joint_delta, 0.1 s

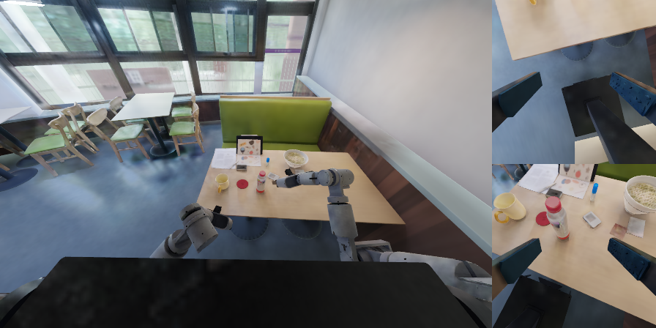R joints -69 91 85 -103 11 85 -12, 572 -207 240, 60 22 -77, 34 -94 -1, 94. L joints -92 -111 155 -113 25 117 -36, 349 121 193, 34 -9 -94, -27 -96 0, 94. Torso joints 311. Base. Camera 57 1 843, 73 0 -68, 1 -100 1

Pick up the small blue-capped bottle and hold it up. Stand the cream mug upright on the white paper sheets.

B510500500
